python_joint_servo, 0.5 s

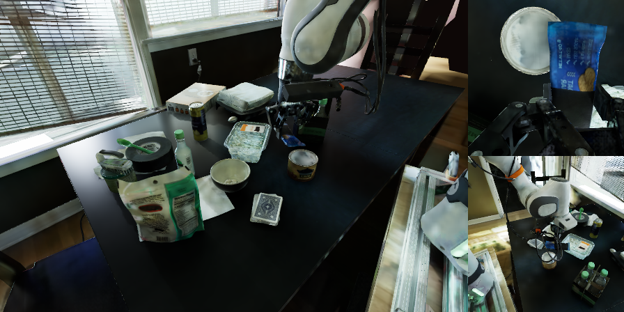R joints -7 2 0 -151 -1 154 35, 433 -52 127, 2 -1 -100, 65 76 1, 47. Camera 192 502 480, 51 -63 -59, -79 -61 -4
arm.servo_j([-0.124, 0.030, 0.002, -2.633, -0.015, 2.682, 0.615])
arm.gripper.move(0.047)

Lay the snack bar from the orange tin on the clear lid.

arm.servo_j([-0.121, 0.239, 0.004, -2.343, 0.004, 2.578, 0.749])
arm.gripper.move(0.008)
